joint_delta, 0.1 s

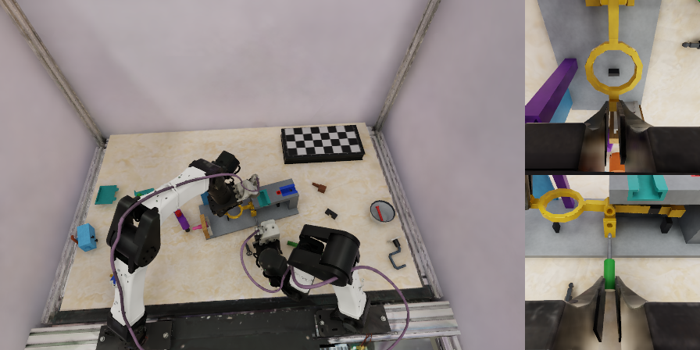R joints 59 112 20 73 45 12, 274 -63 34, 94 22 -25, 23 -97 0, 13. L joints -34 121 99 -57 8 41, 351 65 72, 5 -21 -98, -97 -24 0, 12. Camera -131 -43 983, 56 -3 -83, -6 -100 0

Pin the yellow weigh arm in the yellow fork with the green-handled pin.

R500500500500500500487 L502494481521505501488
